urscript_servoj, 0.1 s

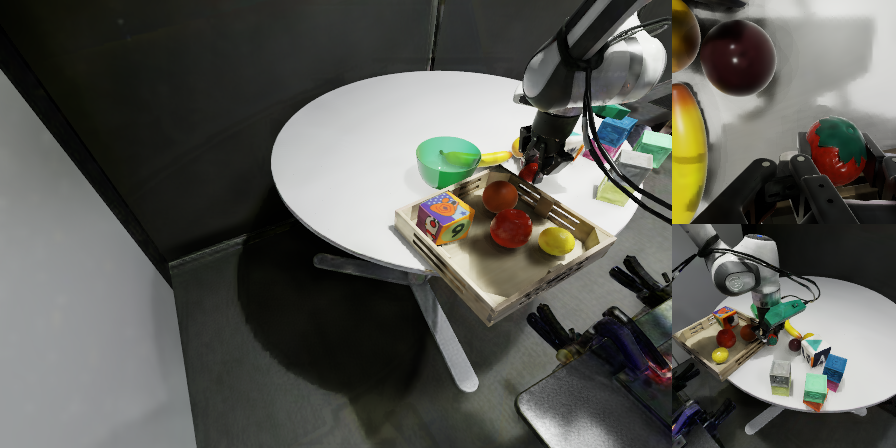R joints 8 31 -17 -128 21 157 -103, 532 -103 50, 2 -1 -100, -98 21 -2, 39. Camera 145 538 554, 66 -25 -71, -42 -90 -8
servoj([0.1481, 0.5337, -0.2969, -2.2329, 0.3644, 2.7408, -1.7944])
rq_move(142)

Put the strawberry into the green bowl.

servoj([0.2876, 0.3784, -0.4221, -2.2245, 0.2130, 2.5543, -1.5781])
rq_move(254)
